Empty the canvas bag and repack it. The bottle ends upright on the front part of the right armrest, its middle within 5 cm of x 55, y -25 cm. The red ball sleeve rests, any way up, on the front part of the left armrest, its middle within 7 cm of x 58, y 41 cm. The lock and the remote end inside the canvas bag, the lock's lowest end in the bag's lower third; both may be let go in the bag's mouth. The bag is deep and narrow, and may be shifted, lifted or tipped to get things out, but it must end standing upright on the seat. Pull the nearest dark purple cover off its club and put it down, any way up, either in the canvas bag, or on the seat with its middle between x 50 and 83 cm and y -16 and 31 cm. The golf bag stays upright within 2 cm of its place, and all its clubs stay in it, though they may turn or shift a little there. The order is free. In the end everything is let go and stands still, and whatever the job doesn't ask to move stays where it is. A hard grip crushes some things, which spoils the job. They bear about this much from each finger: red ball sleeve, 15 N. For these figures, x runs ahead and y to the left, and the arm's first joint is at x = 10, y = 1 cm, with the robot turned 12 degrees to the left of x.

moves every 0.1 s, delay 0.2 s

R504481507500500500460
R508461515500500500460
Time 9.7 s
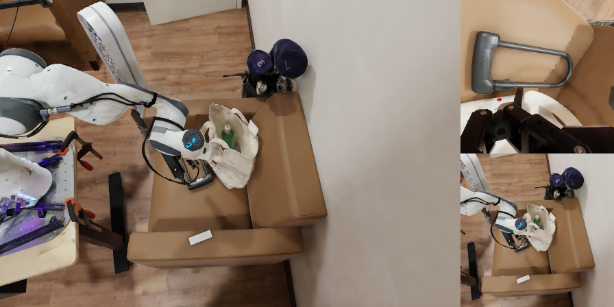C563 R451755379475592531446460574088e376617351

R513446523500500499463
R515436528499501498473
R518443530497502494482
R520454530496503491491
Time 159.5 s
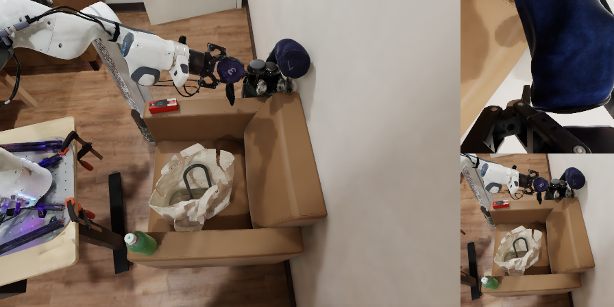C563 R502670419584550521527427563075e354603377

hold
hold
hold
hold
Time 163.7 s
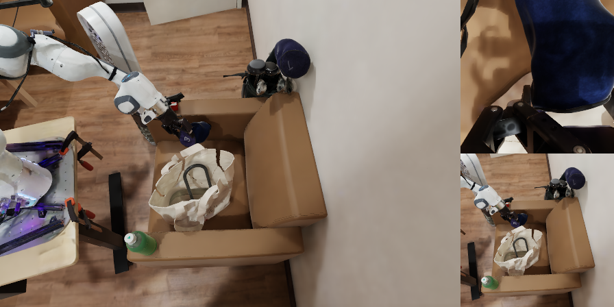C563 R453753397552581472577442475075e318652418

R469541476510510506490
R470537478509508505490
R468536477508507505490
R466535478509507506490
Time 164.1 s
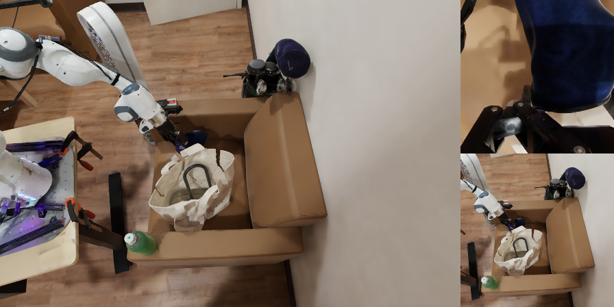C563 R446766392546585475576448462075e321654418

R467532480508506506490e528479492
R466532481509506506490
R466532482509506506490
R469529485509505506490
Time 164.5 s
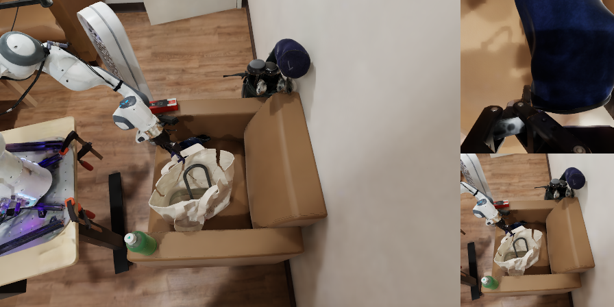C563 R439777387543588478574452454075e324655417

R472530487508504505490
R475529489507504505490
R479525491505503504490
R483526491503501504490
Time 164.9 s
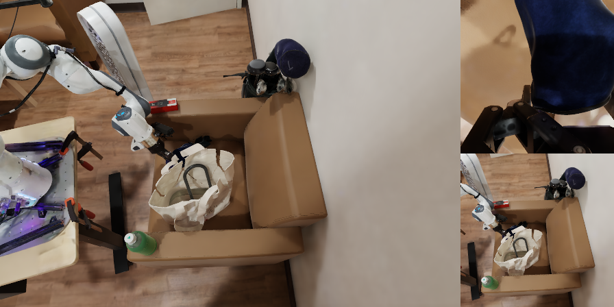C563 R431786383540590483573458446075e328655416

R486526491502500503490
R487526491501500503490
R490521491501500503490e513506496
R490519492500500503490e513504496
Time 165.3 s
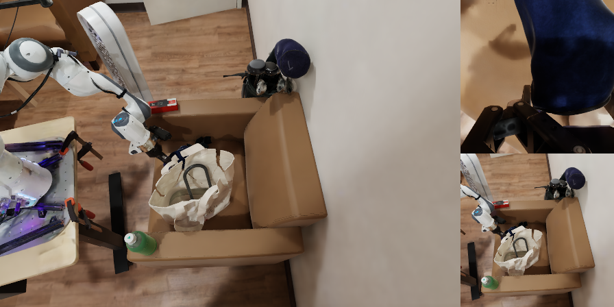C563 R427792382539591485572460444075e328658416

R491517492501500503490
R492515492501500503490
R492514491
R492515491500500503490
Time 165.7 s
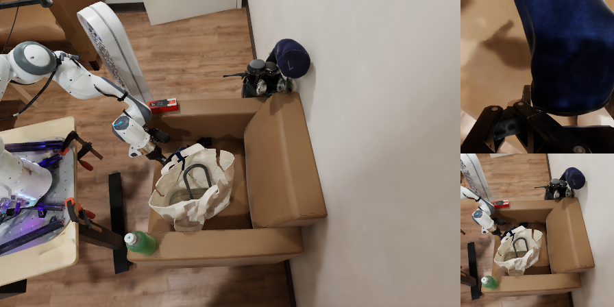C563 R426796382539591486573460444075e329661416

R491516492500501503490
R491514492500501503490
R492511493500501503490
R494508492e515495496
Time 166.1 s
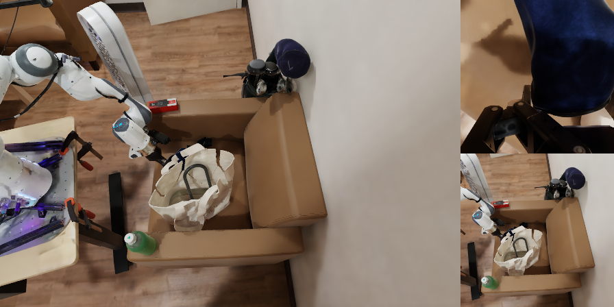C563 R425798381539591486573460444075e329663416

R494506493
R495505493
R494504493
R495503494
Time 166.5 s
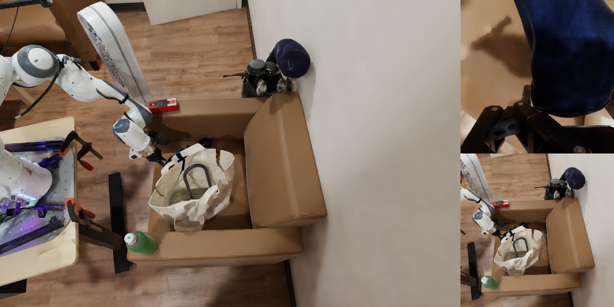C563 R425800381538591486573461444074e329664416

R496500497
R497498501
R498496503
R498496504
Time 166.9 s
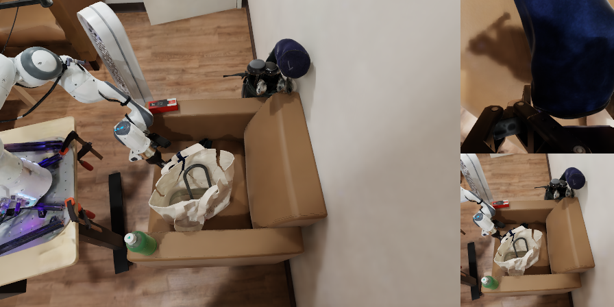C563 R424802378537592485573462444074e332664415

R498497502
R497499500
R497500498
R497500496
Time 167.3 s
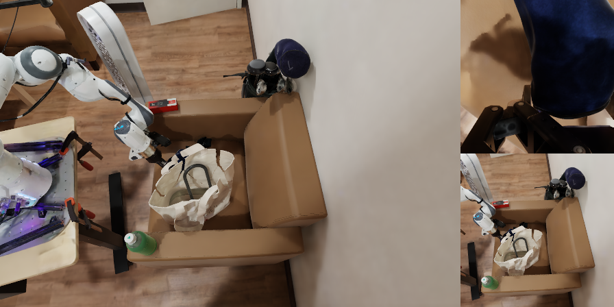C563 R424801380537592486573462443074e333662415

R498500496
R498499497
hold
hold
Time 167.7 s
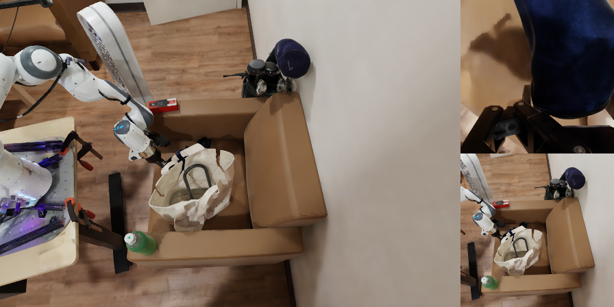C563 R424801379536592485573462443074e333662415

hold
hold
hold
hold
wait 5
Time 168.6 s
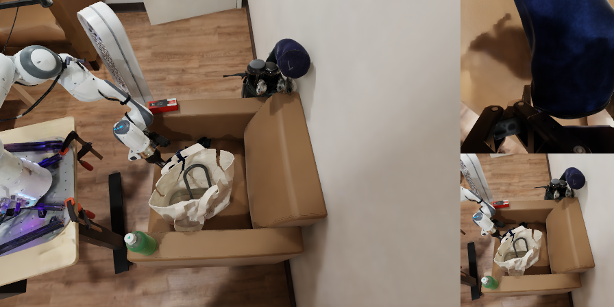C563 R423801379536592485573462443074e333662415

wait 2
R501500500501500500514
R501500500501500500514
R501500500501500500514
R501501500500500500508
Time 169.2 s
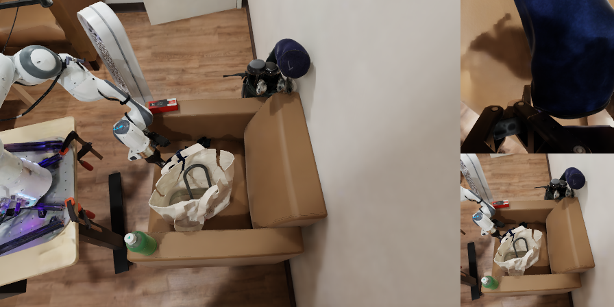C563 R423801379536592485573462444077e332662415

hold
hold
hold
hold
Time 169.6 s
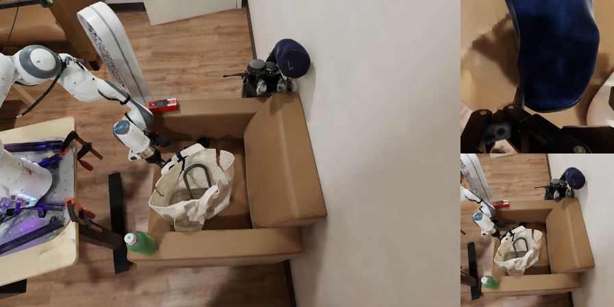C563 R423800379536592486573462443088e332662415

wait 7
R495488502
R490474504
R487458505
R485444505
R487429503
R489420501
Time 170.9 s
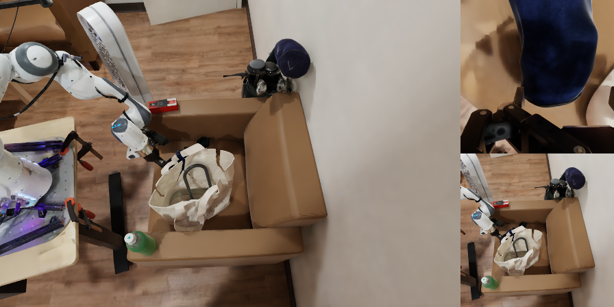C563 R422796380536592486573462444088e331658416

R491413499e506402476
R491411498e511395465
R490410498503502502500
R490411498504502502500
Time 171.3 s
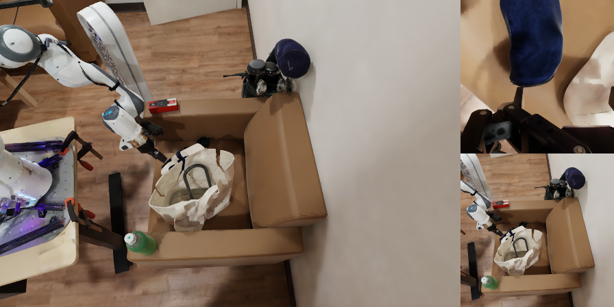C563 R421780381538591484574460445088e328643415

R490434498504502502500
R489458498504502502500
R490478497502502501500
R494489496
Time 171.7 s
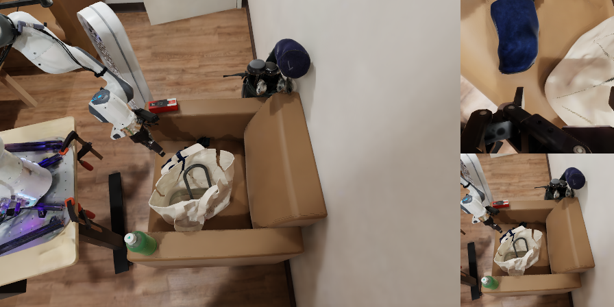C563 R421756382537592485574461445088e329617405

R498493496e503490492
R500494497e503493494
R500494499
R500496501
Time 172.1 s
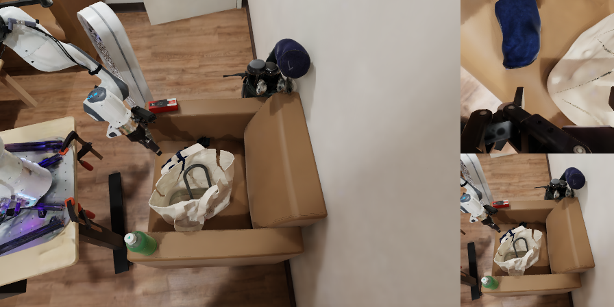C563 R419753381536592485574462444088e328612402

R501497501
R501498501
hold
hold
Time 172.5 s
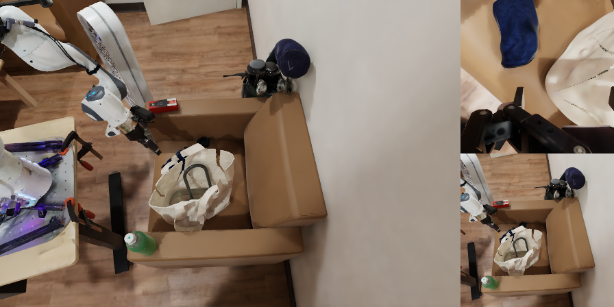C563 R419752381537592485573461444088e328611401

hold
hold
hold
hold
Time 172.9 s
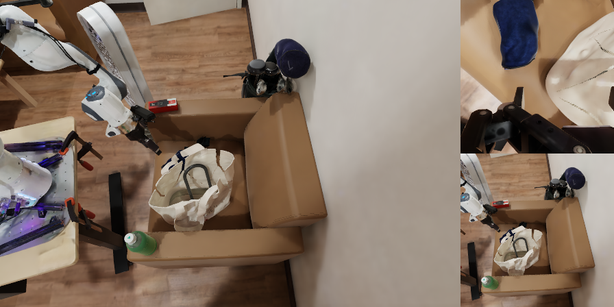C563 R419751381536592486573462443088e329610400

hold
hold
hold
hold
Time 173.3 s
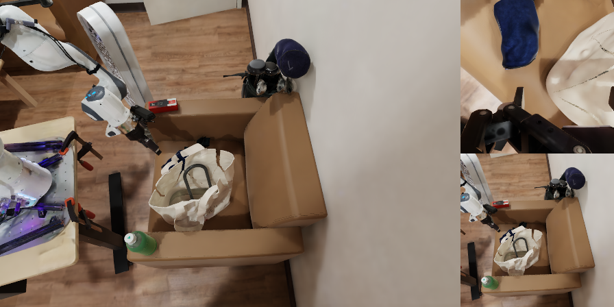C563 R419751381536592486573462443088e329610400

hold
hold
hold
hold
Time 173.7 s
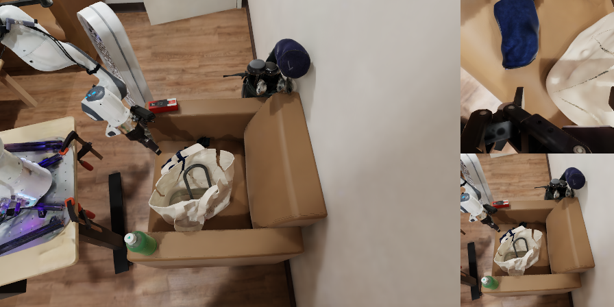C563 R419751381536592486573462443088e329610400

hold
hold
hold
hold
